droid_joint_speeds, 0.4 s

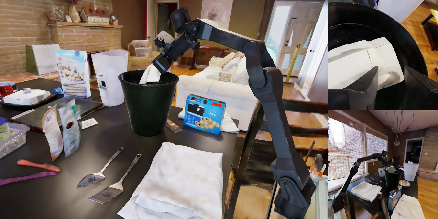R joints -12 120 132 -47 2 -30, 560 -126 341, 80 -20 -57, 7 -90 42, 23. Camera 79 498 476, 54 -74 -41, -80 -60 4

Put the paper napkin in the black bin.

[0.03, 0.05, -0.06, 0.00, -0.02, -0.11, 1.00]
